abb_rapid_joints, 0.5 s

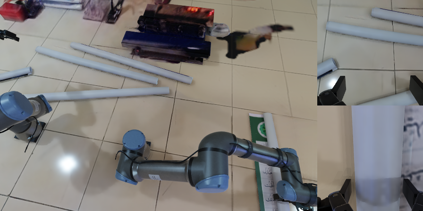R joints -178 -147 -51 -72 90 88, -111 -1192 18, 0 0 -100, -4 100 1, 74. L joints -45 -54 -111 -85 70 39, 374 421 426, 47 -2 -88, 2 -100 3, 88. Camera -294 -547 1149, 49 9 -87, 19 -98 0
T_ROB_R: MoveAbsJ [-178.4,-147.3,-51.2,-71.6,89.8,88.2], vmax, fine, tool0;
T_ROB_R: g_MoveTo 73.9;
T_ROB_L: MoveAbsJ [-44.7,-53.6,-110.7,-85.4,69.7,39.2], vmax, fine, tool0;
T_ROB_L: g_MoveTo 87.6;

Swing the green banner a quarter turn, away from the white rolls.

T_ROB_R: MoveAbsJ [-178.4,-144.8,-47.5,-77.7,89.8,88.2], vmax, fine, tool0;
T_ROB_R: g_MoveTo 87.6;
